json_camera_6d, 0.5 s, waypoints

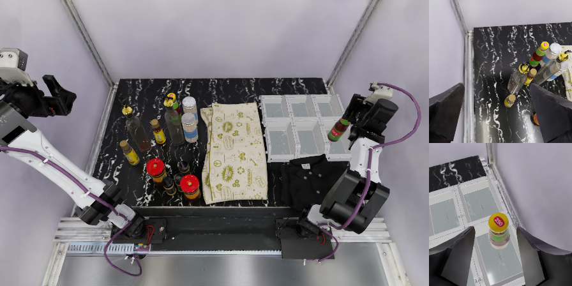R 527 -123 898, 31 -62 72, 95 27 -18, 56. L -419 -130 638, 10 -66 74, 100 7 -7, 86. Camera 951, -1 -51 -86
{"right": {"position": [0.527, -0.123, 0.898], "rotation": [0.084, -0.740, -0.667, 0.947, 0.267, -0.177], "gripper": 0.056}, "left": {"position": [-0.419, -0.130, 0.638], "rotation": [0.008, -0.745, -0.668, 0.995, 0.070, -0.066], "gripper": 0.086}}

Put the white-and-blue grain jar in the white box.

{"right": {"position": [0.405, -0.103, 0.884], "rotation": [-0.020, -0.791, -0.612, 0.999, -0.033, 0.011], "gripper": 0.056}, "left": {"position": [-0.419, -0.130, 0.638], "rotation": [0.008, -0.745, -0.668, 0.995, 0.070, -0.066], "gripper": 0.086}}
